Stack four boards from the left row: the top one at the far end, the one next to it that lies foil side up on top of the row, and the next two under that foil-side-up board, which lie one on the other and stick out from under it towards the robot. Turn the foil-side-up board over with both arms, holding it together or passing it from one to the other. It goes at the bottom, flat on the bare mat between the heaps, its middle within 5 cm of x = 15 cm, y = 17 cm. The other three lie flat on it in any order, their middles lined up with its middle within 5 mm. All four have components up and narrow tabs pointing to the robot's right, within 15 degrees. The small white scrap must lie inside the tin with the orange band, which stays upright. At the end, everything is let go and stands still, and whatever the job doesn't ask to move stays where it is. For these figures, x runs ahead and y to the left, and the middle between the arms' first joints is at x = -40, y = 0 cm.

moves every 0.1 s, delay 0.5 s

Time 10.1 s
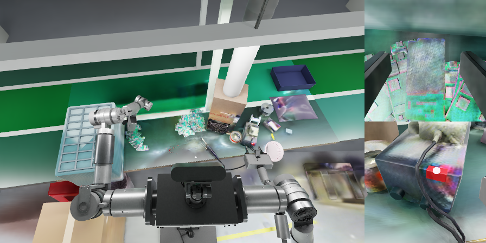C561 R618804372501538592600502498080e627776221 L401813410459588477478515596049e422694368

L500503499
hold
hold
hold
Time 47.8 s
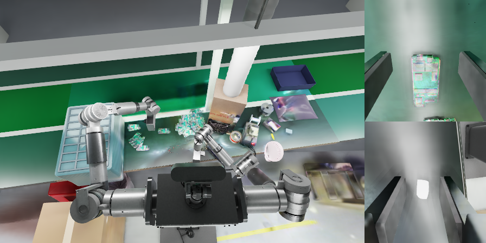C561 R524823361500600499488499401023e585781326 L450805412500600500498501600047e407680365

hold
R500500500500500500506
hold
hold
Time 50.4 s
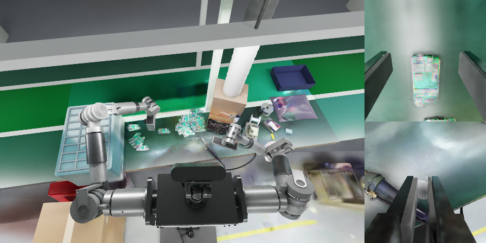C561 R567799376505593536596505474007e633766345 L450804412500600500498501600047e407680365

R534507519
R524504514
R515503508e504506489
R507501504e499508492
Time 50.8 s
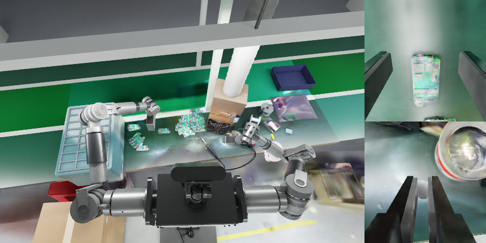C561 R585800386500591542600499502007e654763337 L450804412500600500498501600047e407680365

hold
hold
hold
R500506502
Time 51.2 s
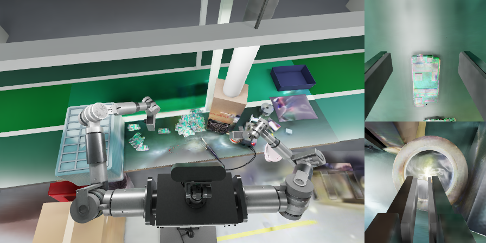C561 R596802393500591542600499501007e663762330 L450804412500600500498501600047e407680365

R499513503
R499519503
R499523504
R499521503500499500500
R499517502e497509491
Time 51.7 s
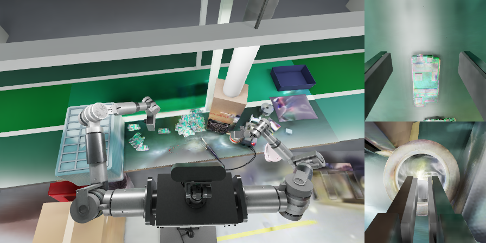C561 R598802394500591542600500501007e663764328 L450804412500600500498501600047e407680365

R500511501e496508494
R498509499
R499503500
hold
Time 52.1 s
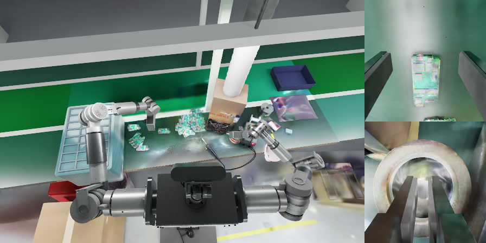C561 R597809397500590543600500501007e662766326 L450804412500600500498501600047e407680365

hold
hold
R500500500500500500514
R500500500500500500508
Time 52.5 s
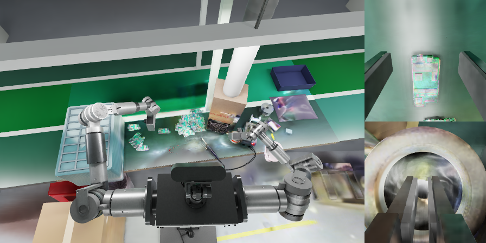C561 R597814397500591542600500501007e661768324 L450804412500600500498501600047e407680365

hold
hold
hold
hold
hold
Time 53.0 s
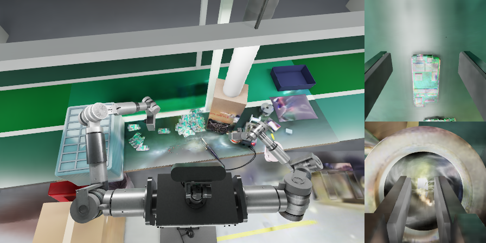C561 R597814397500591542600500501016e661768324 L450804412500600500498501600047e407680365

R500490499
R500481497
R500471495
R500464495
R500472498
R500482500e495500504
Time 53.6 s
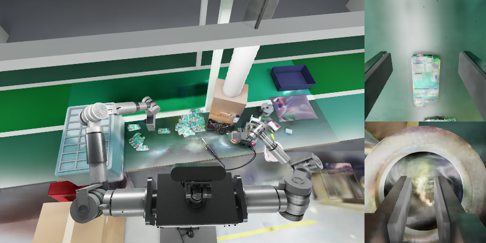C561 R597814396500591542600499501015e661768324 L450804412500600500498500600047e407680365

R500492500e495503501
R498499500
hold
hold
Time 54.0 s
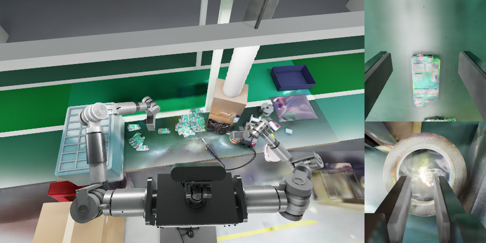C561 R597803394500591541600499502015e661766328 L450804412500600500498500600047e407680365

hold
hold
hold
hold
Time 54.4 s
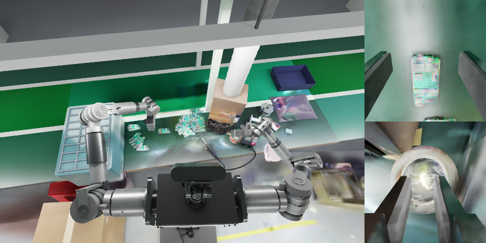C561 R597798394499590543600500501015e660765329 L450804412500600500498500600047e407680365

hold
hold
hold
hold
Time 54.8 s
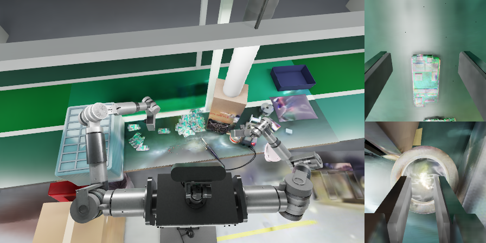C561 R597798394499590543600500501015e660765329 L450804412500600500498500600047e407680365

hold
hold
hold
hold
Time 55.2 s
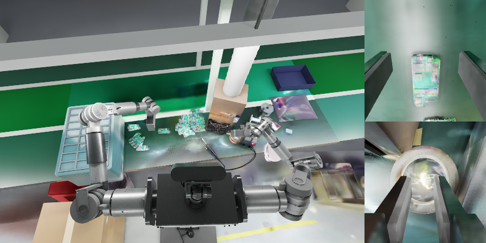C561 R597799394499590543600500501015e660765329 L450804412500600500498500600047e407680365

done
